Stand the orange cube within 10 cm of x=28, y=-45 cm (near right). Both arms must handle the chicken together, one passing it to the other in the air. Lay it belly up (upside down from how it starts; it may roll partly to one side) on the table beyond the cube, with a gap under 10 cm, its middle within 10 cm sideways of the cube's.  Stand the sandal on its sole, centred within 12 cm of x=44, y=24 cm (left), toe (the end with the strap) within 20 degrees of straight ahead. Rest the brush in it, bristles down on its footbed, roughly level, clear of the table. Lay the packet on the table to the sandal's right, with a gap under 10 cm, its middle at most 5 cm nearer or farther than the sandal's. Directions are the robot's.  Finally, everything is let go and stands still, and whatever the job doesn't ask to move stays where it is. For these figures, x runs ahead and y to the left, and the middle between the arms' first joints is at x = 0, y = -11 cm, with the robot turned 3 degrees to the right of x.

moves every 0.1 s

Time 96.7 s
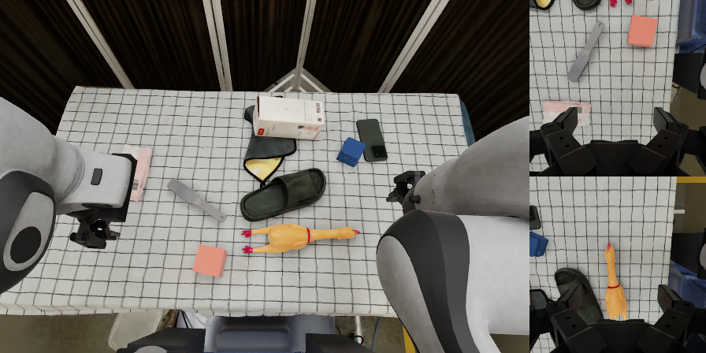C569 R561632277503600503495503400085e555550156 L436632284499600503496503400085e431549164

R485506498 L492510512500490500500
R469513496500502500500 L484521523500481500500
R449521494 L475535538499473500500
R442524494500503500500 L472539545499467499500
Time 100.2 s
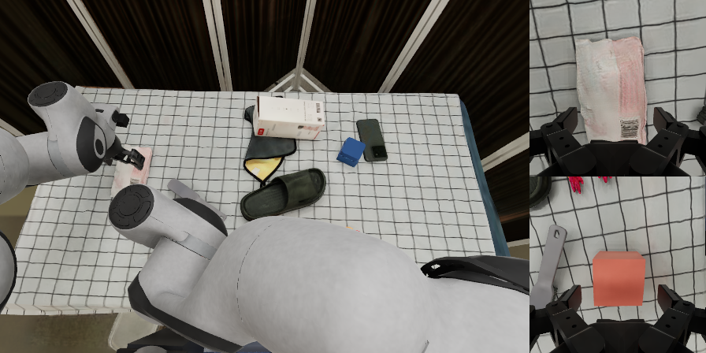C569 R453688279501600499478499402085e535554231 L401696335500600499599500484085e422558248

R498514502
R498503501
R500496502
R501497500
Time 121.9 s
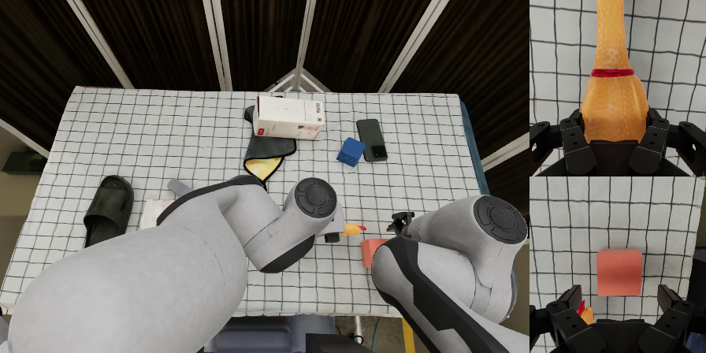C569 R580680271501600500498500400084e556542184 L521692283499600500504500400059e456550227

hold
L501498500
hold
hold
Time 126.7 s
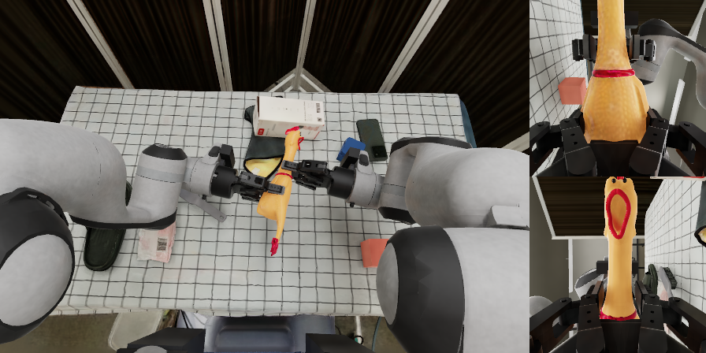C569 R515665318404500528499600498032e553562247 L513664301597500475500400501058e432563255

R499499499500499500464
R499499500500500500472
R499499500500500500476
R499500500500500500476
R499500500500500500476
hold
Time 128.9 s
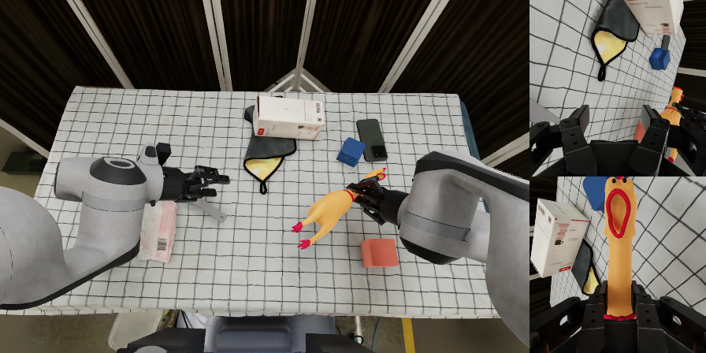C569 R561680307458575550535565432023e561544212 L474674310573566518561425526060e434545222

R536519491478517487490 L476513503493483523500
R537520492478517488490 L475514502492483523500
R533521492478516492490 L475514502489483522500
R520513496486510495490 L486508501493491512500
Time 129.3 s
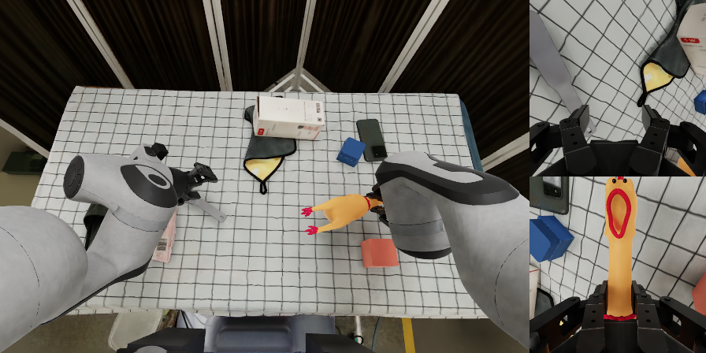C569 R575688303480593532523536409023e558545218 L464680312544587523572451549060e437544219

R521512496486509496490 L487509501492492510500
R517509496489508497490 L486508501494492508500
R525517493483511496490 L485510501492492511500
R515510497489508498490 L491507501493492508500
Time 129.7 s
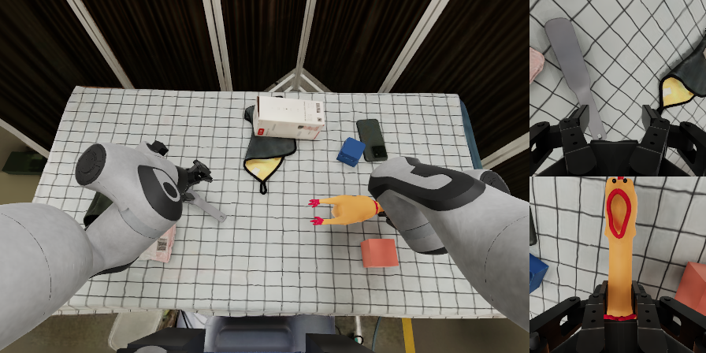C569 R583693301487598516510517402023e557547223 L460683312530594519570465562060e437545221

R524514495484509496490 L485510502491492511500
R513507498491508498490 L487508502493492509500
R514517498491505497490 L484510502491491511500
R503511500497502499490 L488508500492492508500
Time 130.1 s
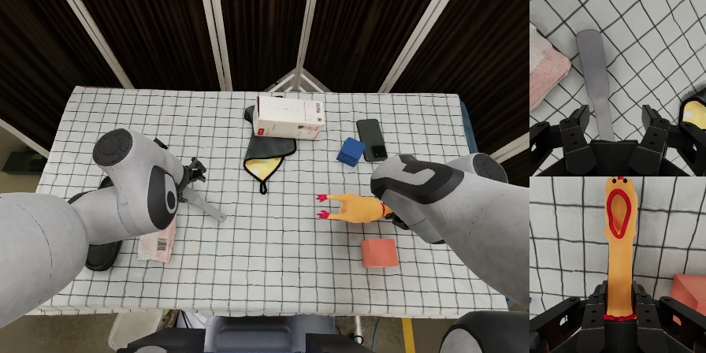C569 R589698299491600504501504400023e555551230 L454687313515598510565483574060e436546225

R507520498494503499490 L482512502489489512500
R506517501497503500490 L485518502490489510500
R504519501 L487526502492493510500
R500511502 L496518502497497504500
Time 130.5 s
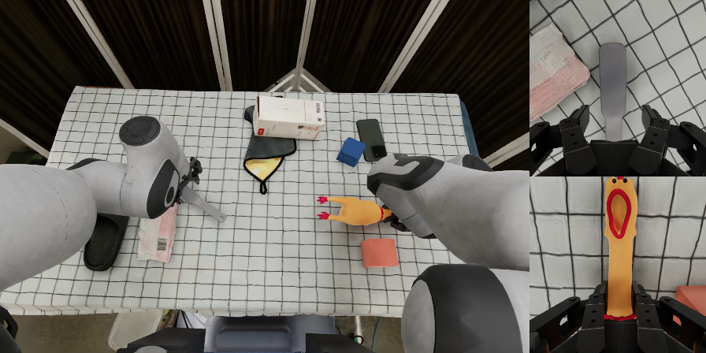C569 R590705299491600500498500400023e554555237 L449695313501600499557500582060e436549233

R499505501 L498505500
R500502501500499500531 L498495500
R500503501500499500531 L498497498
R500503501500500500531 L499500498
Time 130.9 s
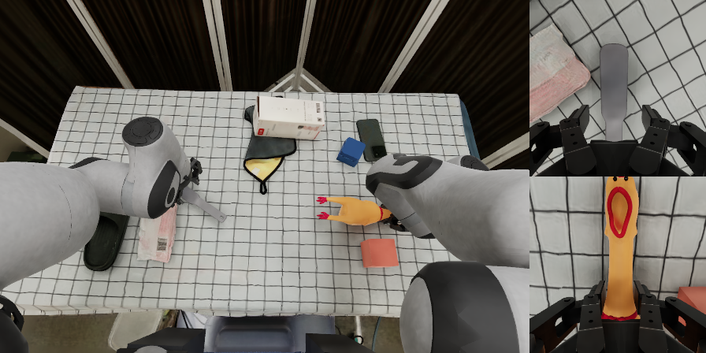C569 R590706299491600500498500400036e554555238 L449695313500600499556500583060e437549234

R501502501500500499523
R501501501500500499515
R500501500500499500507
hold
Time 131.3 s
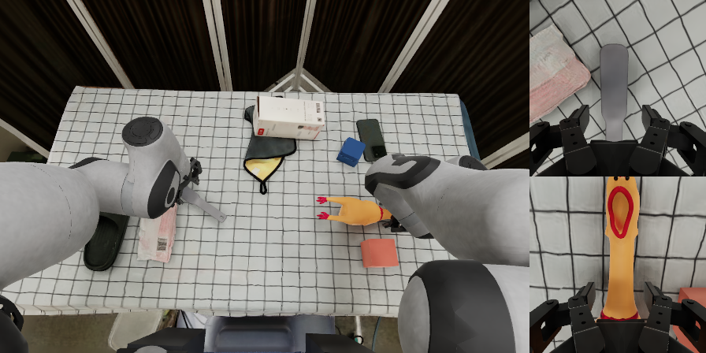C569 R590706299492600500498500400055e553555238 L449695313500600499556500583060e437549234

hold
hold
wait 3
R502485500 L497509500
R503471500 L495517500500501500500
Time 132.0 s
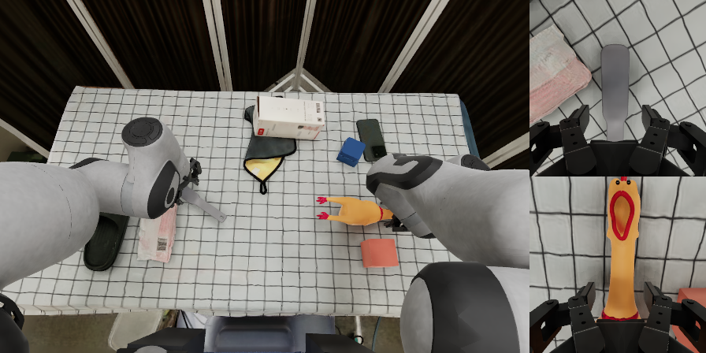C569 R591703300492600501499500400055e555554235 L448696313500600499557501582060e437550235

R503452499 L496522501
R503445497 L499519501
R504455496 L501513502
R503467496 L501511502
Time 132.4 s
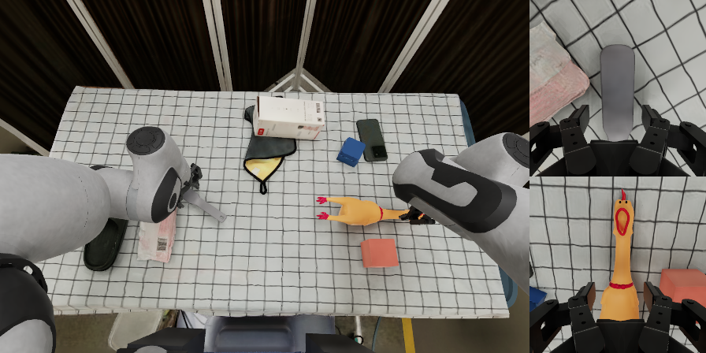C569 R593683300491600501499501400055e561545218 L447703313500600499557500582060e437553240

R501487497 L500508502501500500460
R498497499 L500505502501500500460
R499502499 L500501501500500500460
R500502499 L500501500500500500460
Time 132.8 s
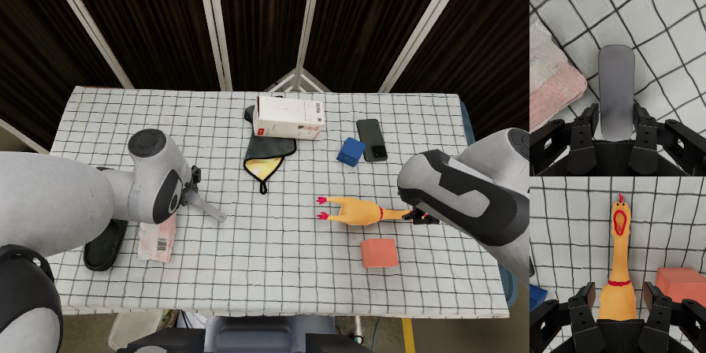C569 R593681299491600500499500400055e563545215 L447705313501600500557500582036e437554242

L500501501500500500461
L500501501500500500466
L500488501500500500466
L500475501500500500466
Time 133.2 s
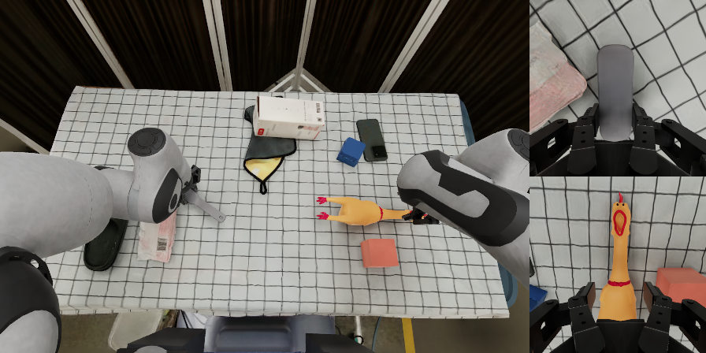C569 R593681299491600500499500400055e563545215 L447702314500600500557500582034e437553240

L500463499
L500462497
L501481497
L501496499
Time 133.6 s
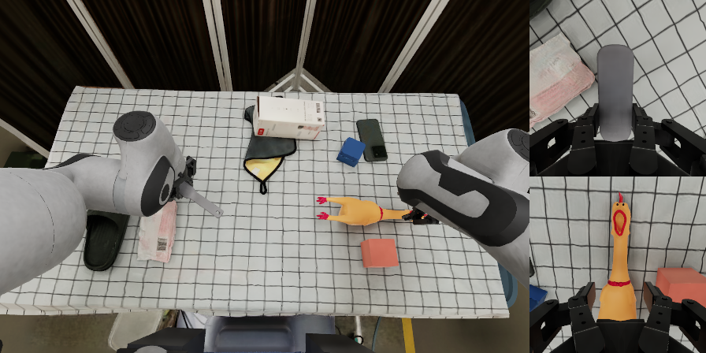C569 R593681299491600500499500400055e563545215 L447690313500600500557500582034e436548230

L501505499
hold
hold
hold
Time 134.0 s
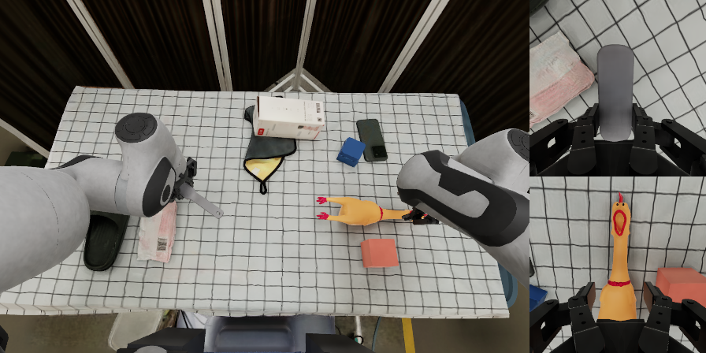C569 R593681299491600500499500400055e563545215 L447691313500600500557500582034e436548231

hold
hold
L487491490500506500490
L474483481500513500490
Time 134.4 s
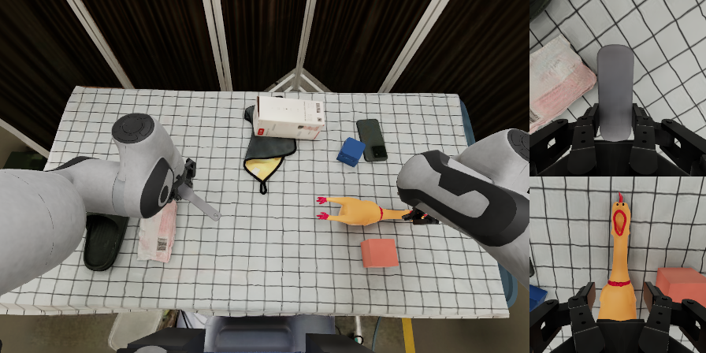C569 R593681299491600500499500400055e563545215 L445689311500600500563500578034e435547228

L455475469500519500490
L449474464500523500490
L446481460500524500490
L446486460500525500490
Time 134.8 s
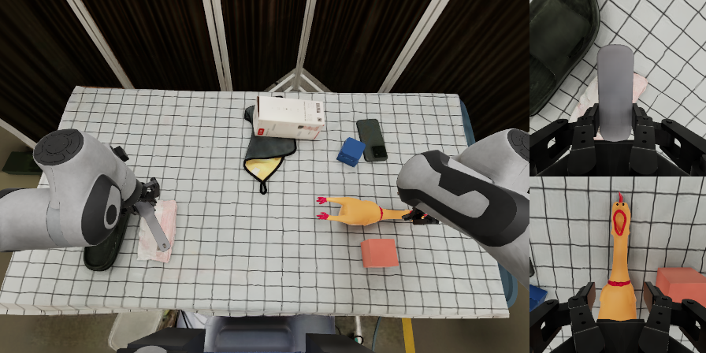C569 R593681299491600500499500400055e563545215 L423680297500600500586500551034e430542208

L444494460500526500490
L443497461500526500490
L444505461500525500490
L445510461500525500490
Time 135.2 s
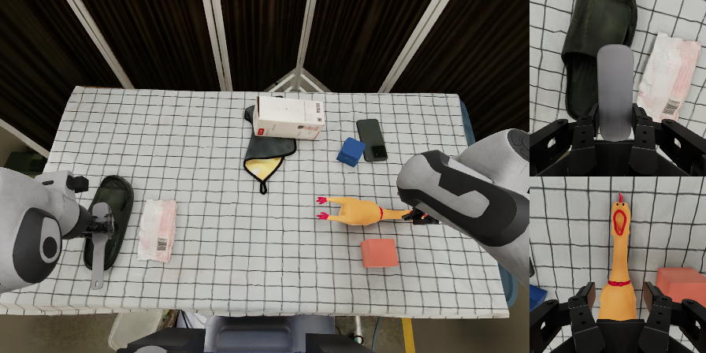C569 R593681299491600500499500400055e563545215 L399680281501600499599499514034e427542197

L461519473500518501490
L475524484500510501490
L493518497500505501490
L497506501
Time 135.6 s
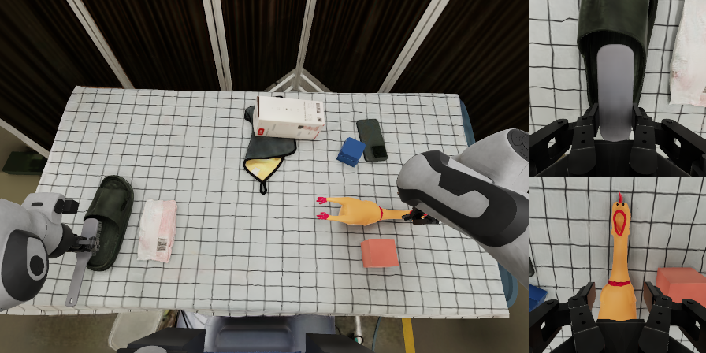C569 R593681299491600500499500400055e563545215 L390687275500600499600500500034e424542201

L499497502
L499498500
hold
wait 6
L498511501500502500490
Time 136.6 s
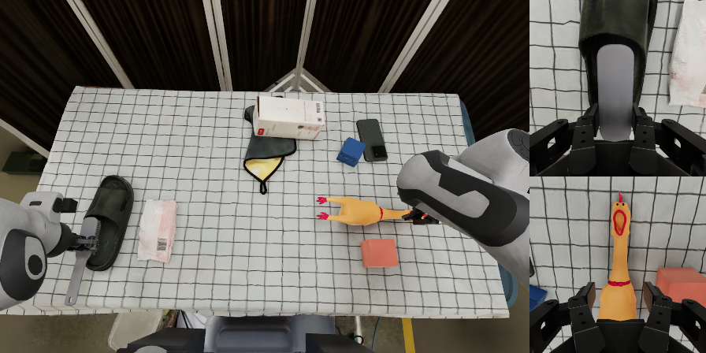C569 R593681299491600500499500400055e563545215 L390687275500600499600500500034e424542202

L497522502500504500490
L498527506500504500490
L499523510500503500490
L500514512
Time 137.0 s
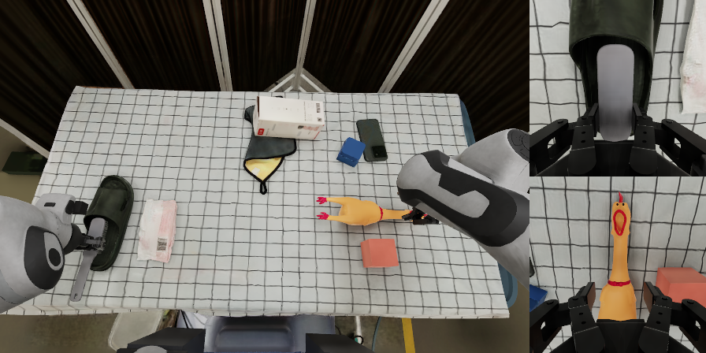C569 R593681299491600500499500400055e563545215 L389697277500600499600500495034e422544216

L500510511
L501508512
L502507514
L501506509
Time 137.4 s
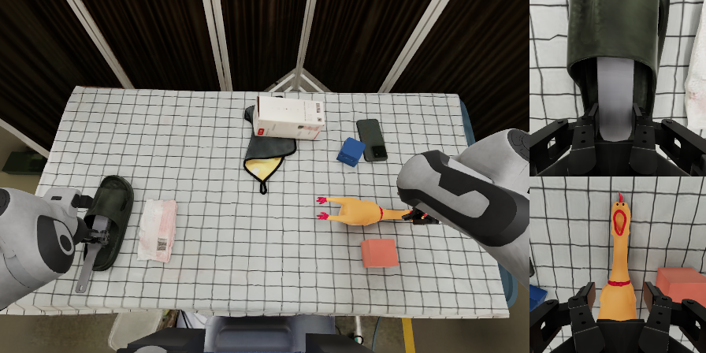C569 R593681299491600500499500400055e563545215 L389700282500600499600500494034e423546224

L501503503
L500501499501500500514
L501500499501500500513
L502500500500500500513
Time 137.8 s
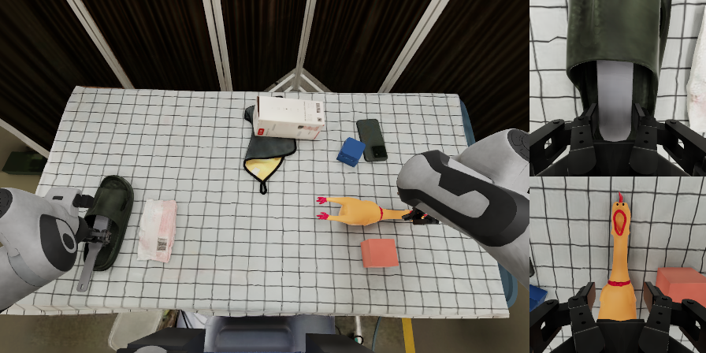C569 R593681299491600500499500400055e563545215 L389701282500600499600500494043e423546225

L502500500500500500507
hold
hold
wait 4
L500478500
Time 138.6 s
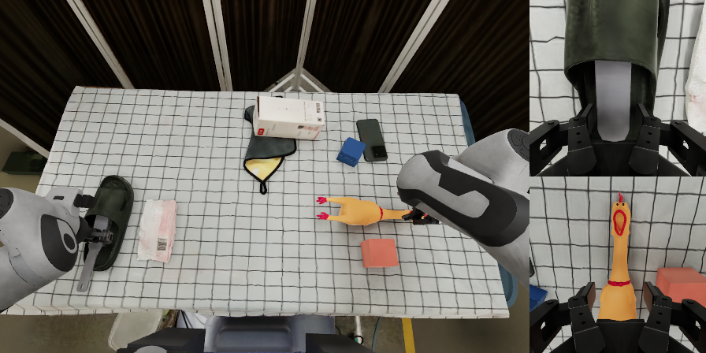C569 R593681299491600500499500400055e563545215 L389700282500600499600500494047e423546222

L500457500
L500446499
L498452497
L500479498
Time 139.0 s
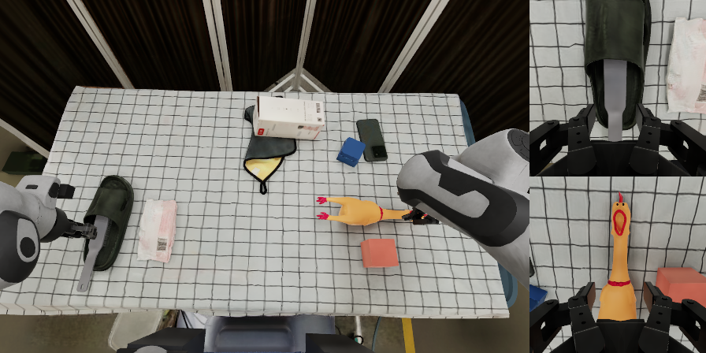C569 R593681299491600500499500400055e563545215 L389681282500600500600500494047e423542201

L501496500
L500505499
L499502501
hold
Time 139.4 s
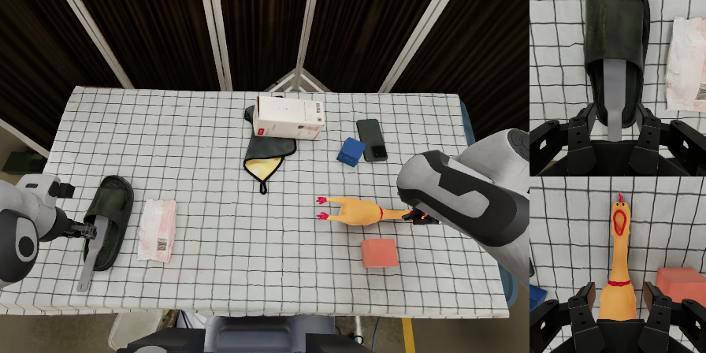C569 R593681299491600500499500400055e563545215 L389681282500600499600500494047e423542200

hold
hold
hold
hold
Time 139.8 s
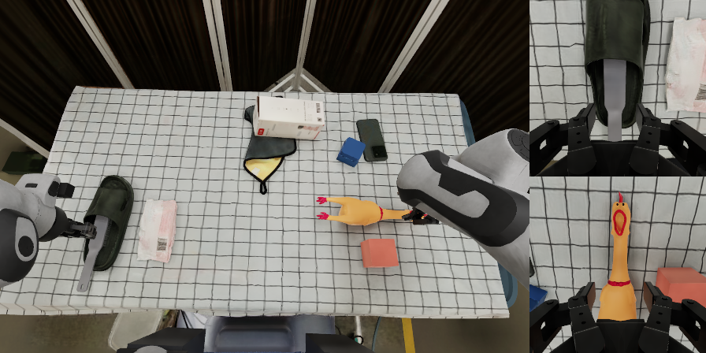C569 R593681299491600500499500400055e563545215 L389681282500600499600500494047e423542200

hold
hold
hold
hold
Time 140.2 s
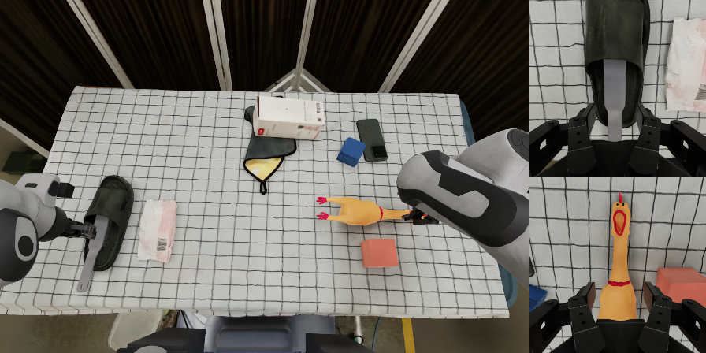C569 R593681299491600500499500400055e563545215 L389681282500600499600500494047e423542200

hold
hold
hold
hold
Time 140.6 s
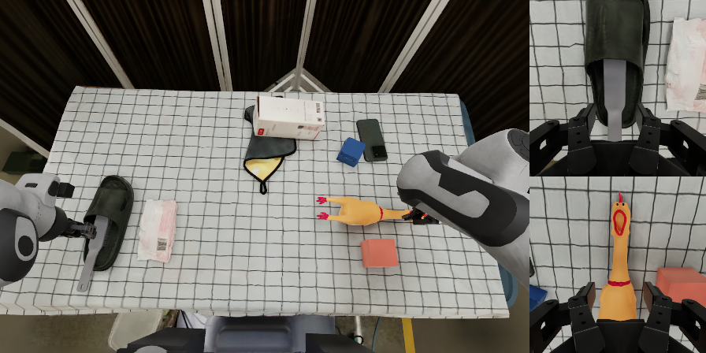C569 R593681299491600500499500400055e563545215 L389681282500600499600500494047e423542200

done
